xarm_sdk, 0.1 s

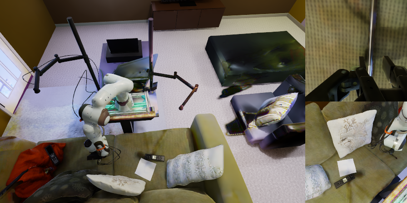R 322 -292 19, -11 0 -99, 0 -100 0, 30. Camera 905 190 1648, -58 5 -81, 9 100 0
arm.set_servo_cartesian([321.9, -292.3, 18.6, -179.8, 6.1, -0.1])
arm.set_gripper_position(291)

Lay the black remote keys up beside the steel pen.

arm.set_servo_cartesian([324.6, -267.7, 83.0, -179.6, 5.8, 3.8])
arm.set_gripper_position(333)
